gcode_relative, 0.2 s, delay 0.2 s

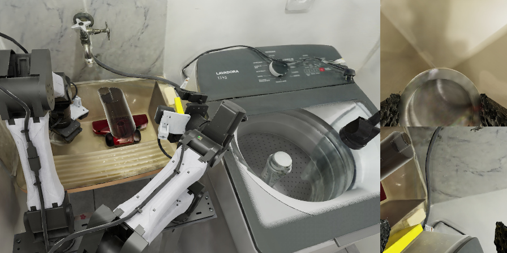R 217 -173 732, 93 29 -21, 30 -30 90, 93. L 381 155 469, 16 17 -97, -69 -69 -23, 69. Camera -250 1 1253, 57 -29 -77, -29 -95 14

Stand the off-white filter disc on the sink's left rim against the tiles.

T2 G91 G1 X-8.5 Y12.9 Z16.9 A6.9 B2.4 C-2.8 S64.7
